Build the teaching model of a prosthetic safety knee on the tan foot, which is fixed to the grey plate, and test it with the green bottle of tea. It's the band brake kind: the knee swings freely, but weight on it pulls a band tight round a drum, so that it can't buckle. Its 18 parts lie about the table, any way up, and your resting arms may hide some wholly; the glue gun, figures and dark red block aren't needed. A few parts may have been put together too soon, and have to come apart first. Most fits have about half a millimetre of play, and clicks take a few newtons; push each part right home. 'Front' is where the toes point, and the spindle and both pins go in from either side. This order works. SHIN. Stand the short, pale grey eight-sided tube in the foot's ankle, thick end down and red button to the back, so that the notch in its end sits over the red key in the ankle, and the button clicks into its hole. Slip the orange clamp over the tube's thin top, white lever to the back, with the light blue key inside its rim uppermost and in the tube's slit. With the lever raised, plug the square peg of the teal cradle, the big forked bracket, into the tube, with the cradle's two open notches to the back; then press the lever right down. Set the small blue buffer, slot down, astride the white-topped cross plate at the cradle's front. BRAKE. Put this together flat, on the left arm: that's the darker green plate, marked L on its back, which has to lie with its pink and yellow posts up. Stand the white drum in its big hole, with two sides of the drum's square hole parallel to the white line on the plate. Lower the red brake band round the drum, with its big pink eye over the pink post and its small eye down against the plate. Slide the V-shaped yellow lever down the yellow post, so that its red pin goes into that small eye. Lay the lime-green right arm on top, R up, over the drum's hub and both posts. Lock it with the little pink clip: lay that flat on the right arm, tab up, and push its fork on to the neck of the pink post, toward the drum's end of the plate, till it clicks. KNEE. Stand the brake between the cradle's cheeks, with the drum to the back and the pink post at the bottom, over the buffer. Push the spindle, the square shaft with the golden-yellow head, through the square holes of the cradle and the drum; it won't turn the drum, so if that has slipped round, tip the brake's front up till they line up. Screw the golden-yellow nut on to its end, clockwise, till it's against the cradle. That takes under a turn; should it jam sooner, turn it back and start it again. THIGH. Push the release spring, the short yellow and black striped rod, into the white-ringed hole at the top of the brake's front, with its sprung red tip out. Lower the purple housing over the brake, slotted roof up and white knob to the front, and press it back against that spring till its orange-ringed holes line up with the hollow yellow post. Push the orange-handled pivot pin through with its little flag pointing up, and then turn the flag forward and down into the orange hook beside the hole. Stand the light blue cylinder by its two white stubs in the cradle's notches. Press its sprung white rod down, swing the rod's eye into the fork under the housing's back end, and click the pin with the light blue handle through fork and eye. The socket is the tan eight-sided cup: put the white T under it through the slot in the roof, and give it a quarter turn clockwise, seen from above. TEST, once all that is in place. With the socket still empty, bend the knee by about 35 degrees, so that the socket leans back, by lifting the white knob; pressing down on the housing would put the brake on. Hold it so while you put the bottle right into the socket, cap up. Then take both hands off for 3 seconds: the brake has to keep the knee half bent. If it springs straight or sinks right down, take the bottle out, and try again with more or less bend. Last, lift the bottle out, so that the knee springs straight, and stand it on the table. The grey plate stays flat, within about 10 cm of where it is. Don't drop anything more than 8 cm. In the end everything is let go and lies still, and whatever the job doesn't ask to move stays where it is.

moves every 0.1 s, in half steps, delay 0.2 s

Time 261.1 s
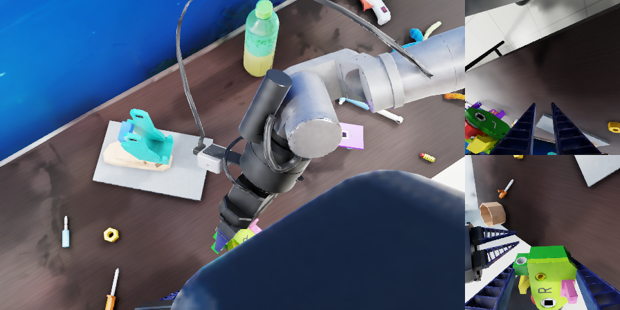C573 R501693273458579455550562560076e588614316 L485705251528589537406533492025e463651157

R501468536473522518490
R498470541472522517490
R498470541472522517490
R500472542472522517490
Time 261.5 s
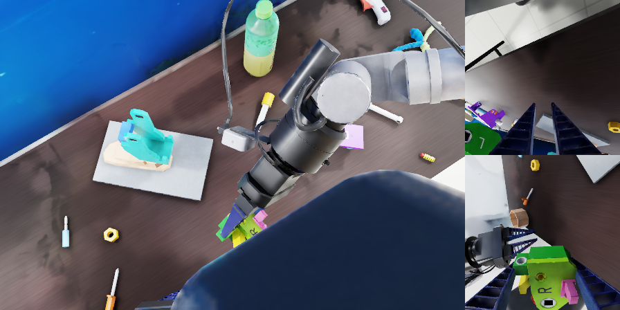C573 R502686277441561447548579538076e600615311 L485705251528589537406533492025e463651157

R499470539472520517490
R498468541472520517490
R498468541472522517490
R499468539472522517490e511540468
